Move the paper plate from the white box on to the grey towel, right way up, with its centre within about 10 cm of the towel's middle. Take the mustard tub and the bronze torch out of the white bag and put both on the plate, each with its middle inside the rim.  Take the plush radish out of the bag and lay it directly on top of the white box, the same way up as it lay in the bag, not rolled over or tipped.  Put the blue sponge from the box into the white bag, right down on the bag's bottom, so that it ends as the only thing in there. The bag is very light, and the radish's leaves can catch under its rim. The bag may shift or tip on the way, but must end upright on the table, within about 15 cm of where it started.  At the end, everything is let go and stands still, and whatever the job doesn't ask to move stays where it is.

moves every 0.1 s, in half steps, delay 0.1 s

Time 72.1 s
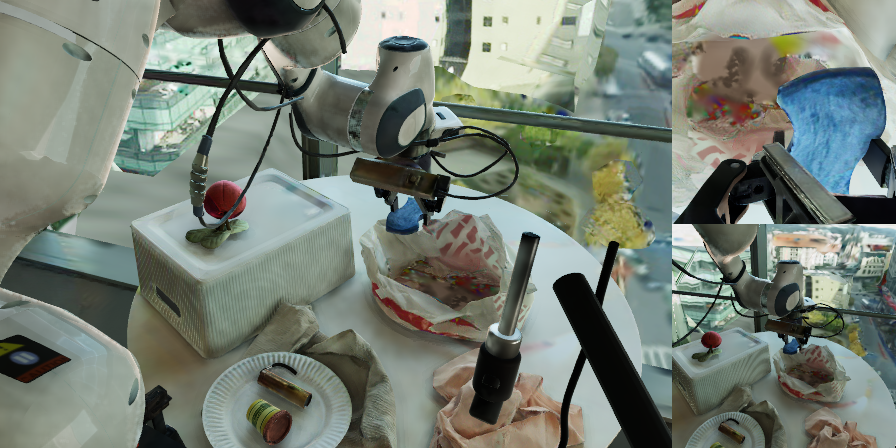C532 R538636461513597523414499552060e475516361

R583600535502578496490
R569610545502566496490
R557614548500558496490
R539614545498540496490
R525612542498528498490
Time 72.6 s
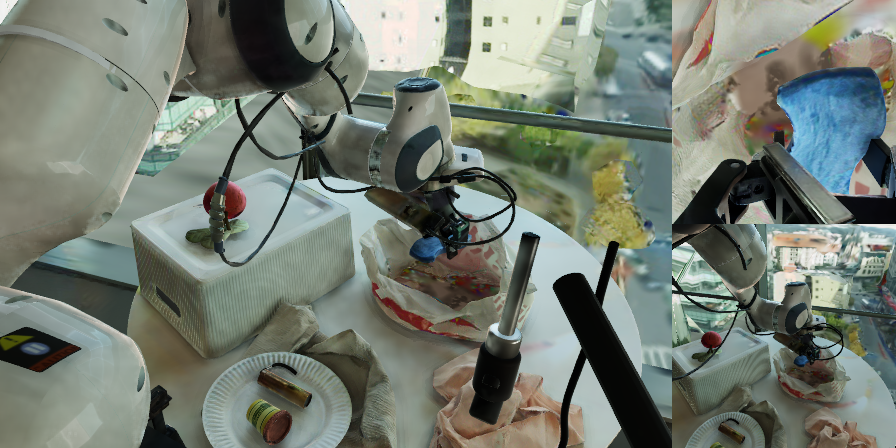C532 R553652460522596516445498583060e476532369

R511608539498516498490
R502606536498510498490
R498590532
R498576530
R500560528
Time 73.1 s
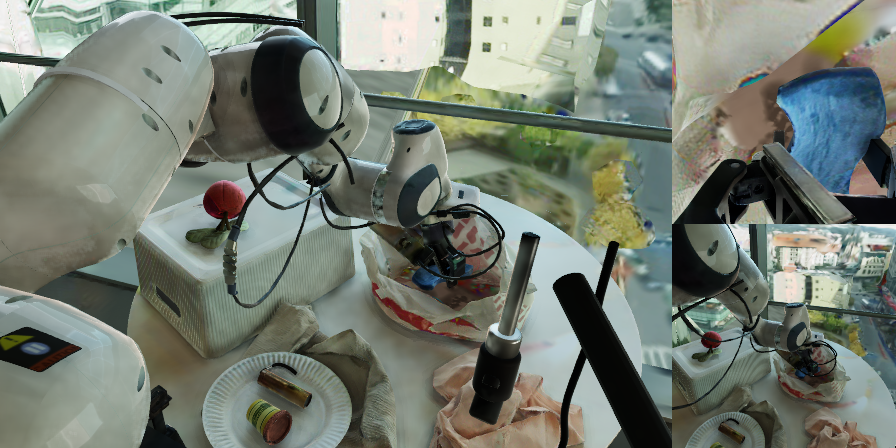C532 R555670461524596513453500588060e477549373

R500550526
R498536524
R496524524
R494516522
R492512523
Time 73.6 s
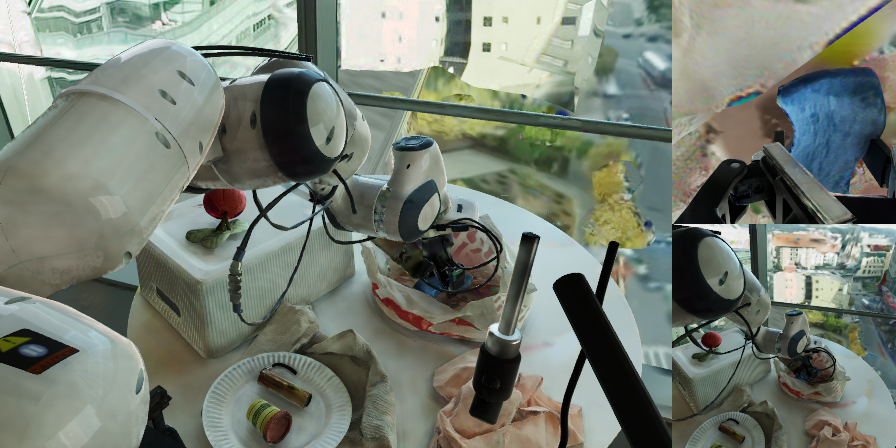C532 R556676462525596513453500588060e478556373

R491512519498500502520
R491512517498500502520
R493510517498500502520
R497502518500500500513
R499496516502500500505
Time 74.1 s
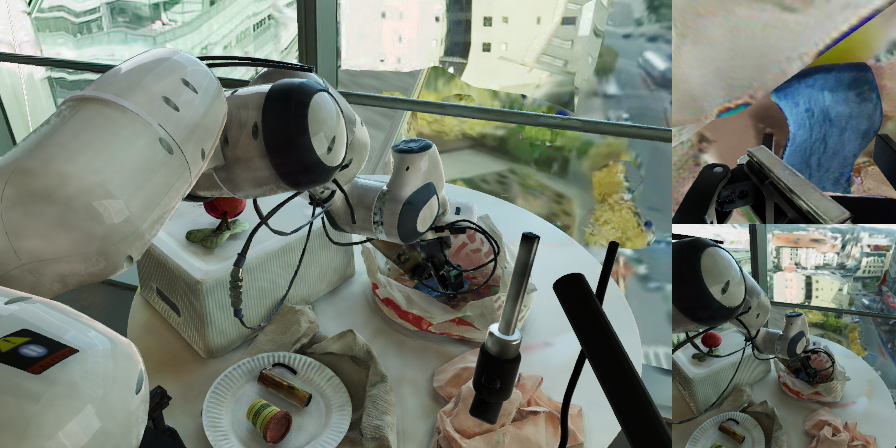C532 R555678463524596512453500588078e478558373

R501492512
R500492506
R500494500
hold
R500500496
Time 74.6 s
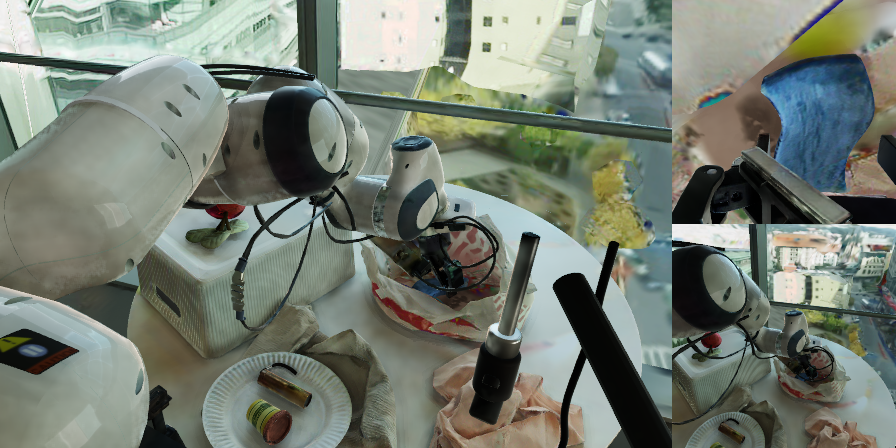C532 R555677465524596513453499588080e478560373

R498500496
R498500496
R498500496
R498500496
R498500496
R498500496
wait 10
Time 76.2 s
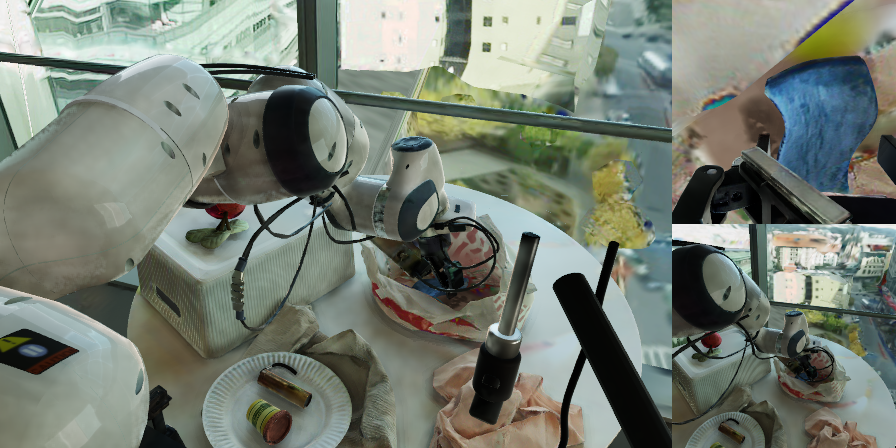C532 R555678465524596513454500589080e478560373

hold
hold
hold
R498476502
R498452500
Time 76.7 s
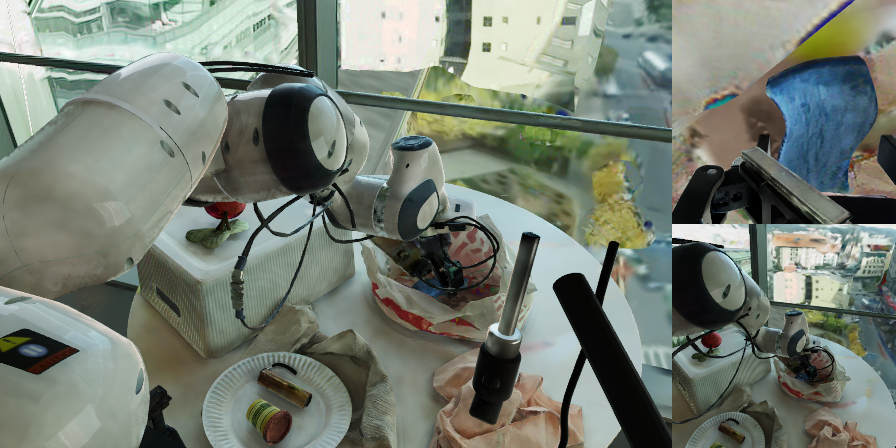C532 R555677464524596513454500589080e478558373

R496424498
R493406492
R484386473498498498507
R477374453496496498507
R467368434496496498506
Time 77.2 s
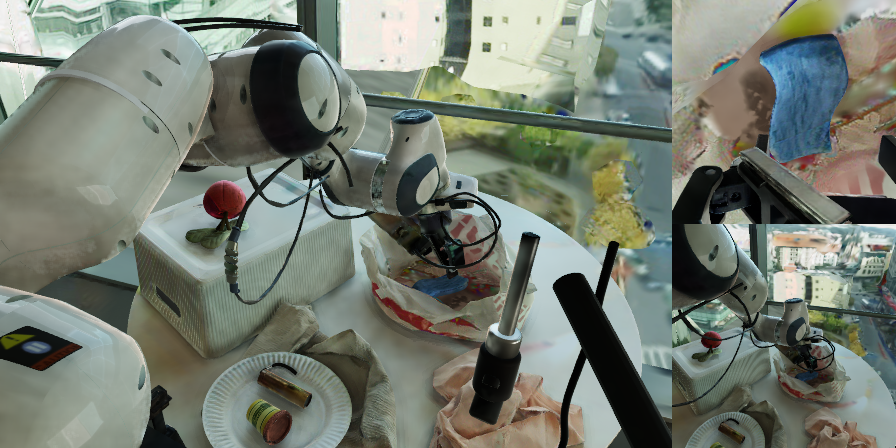C532 R554663465524596515455498589085e476547373

R463364422496496498500
R465386424496496498500
R471406430496496498500
R485442449496496496500
R498470466496496494500
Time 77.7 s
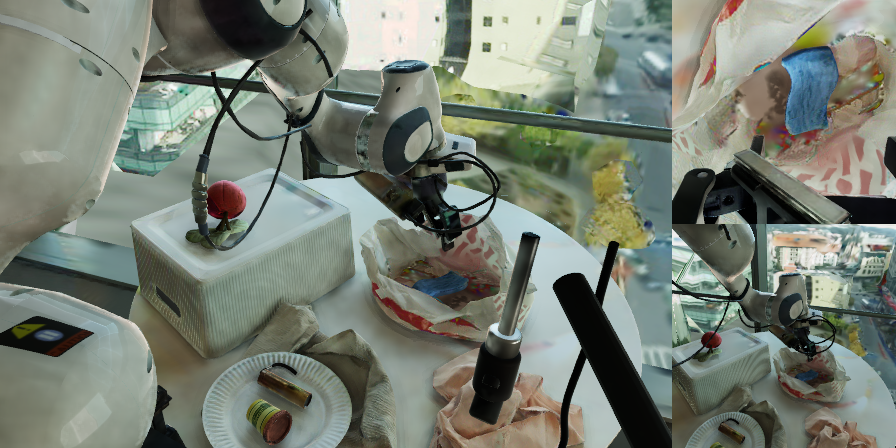C532 R547642457522596514455497589087e469524368

R509488481496496494500
R515496491497496492500
R520494497497494492500
R522492501497494492500
R518492503498496494500
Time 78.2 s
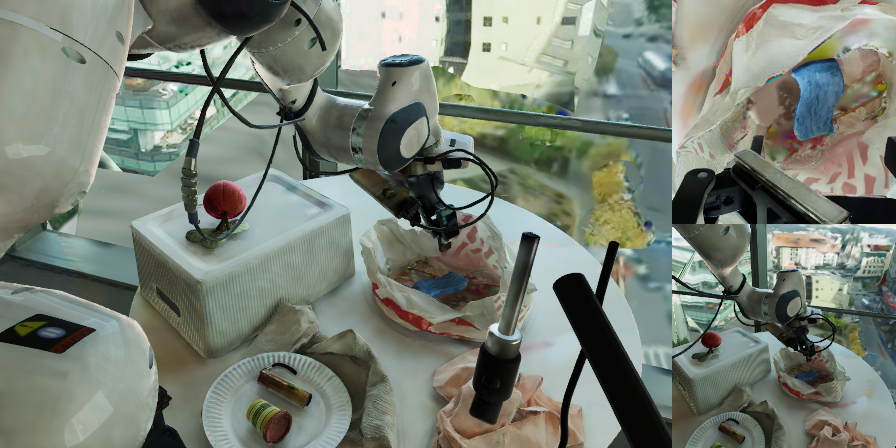C532 R546641453522597513455498589087e468519366

R512494505
R507496508
R505498508
R503498508
R504500506
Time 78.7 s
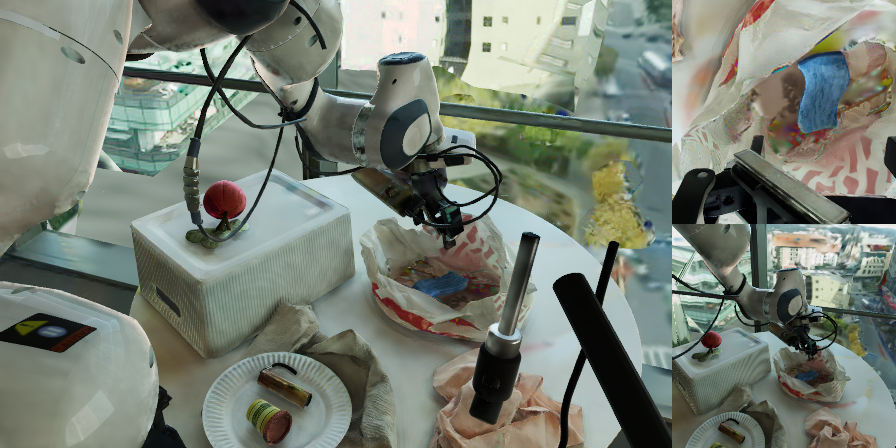C532 R547640453524596513453500588087e468519366

R502502502
R502504500
R502506500
R502506500
R502506500
R502506500
R502504500
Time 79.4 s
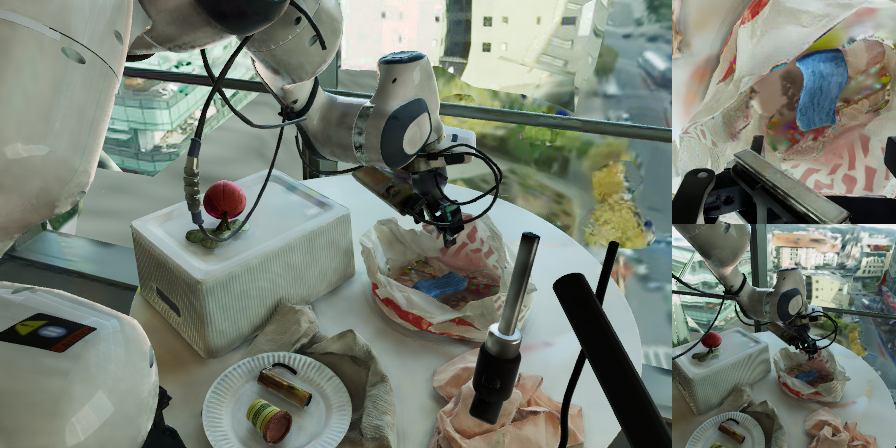C532 R548639453524596513453500588087e468519366

hold
hold
hold
hold
hold
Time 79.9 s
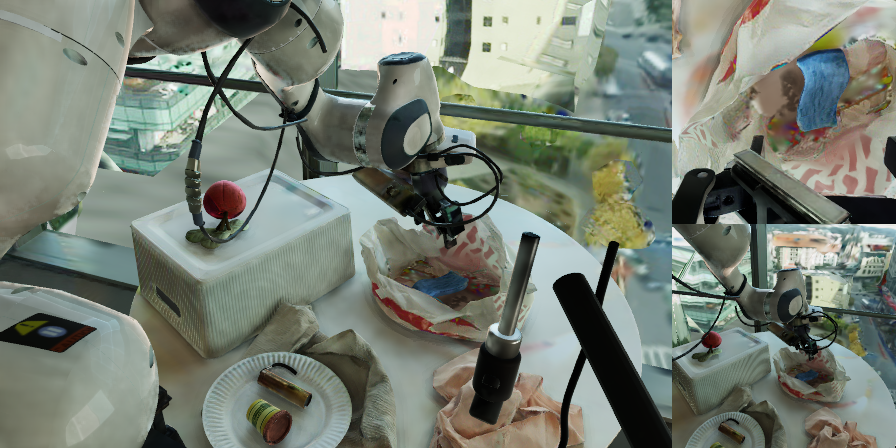C532 R548640453524596513453500588087e468520366

hold
hold
hold
hold
hold
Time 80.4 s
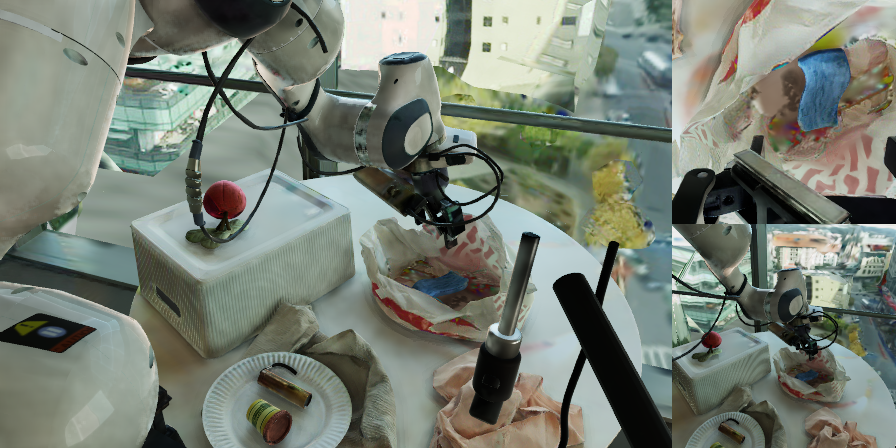C532 R548640453524596512453500588087e468520366

hold
hold
hold
hold
hold
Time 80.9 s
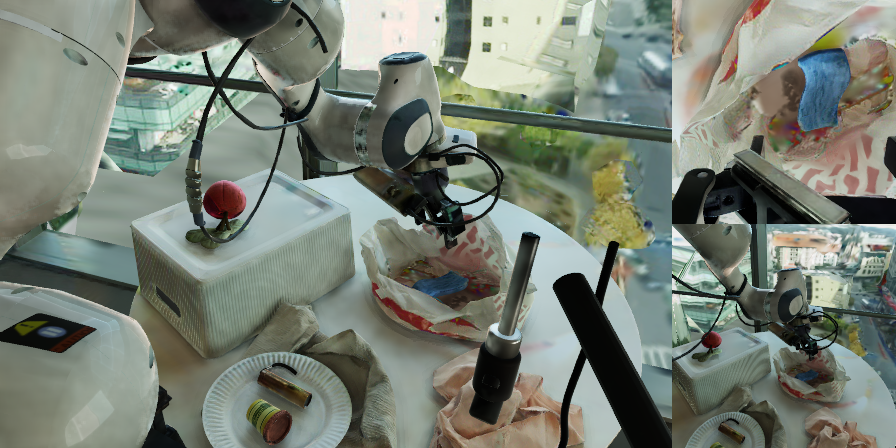C532 R548640453524596512453500588087e468520366

hold
hold
hold
hold
hold
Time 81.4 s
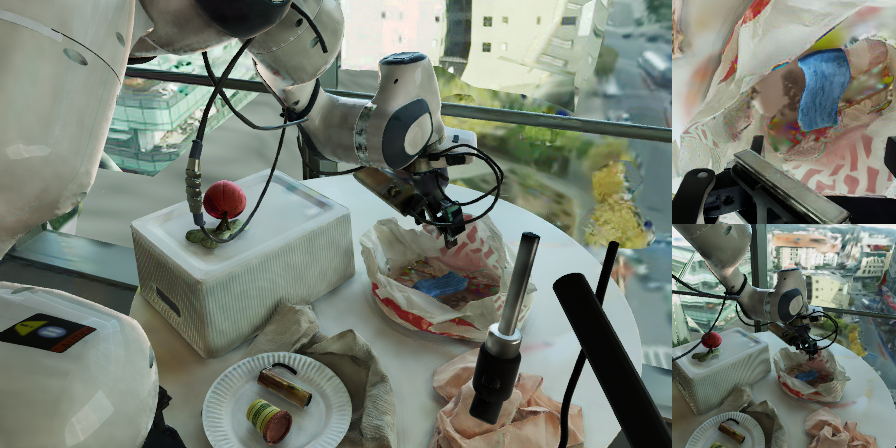C532 R548640453524596512453500588087e468520366

done
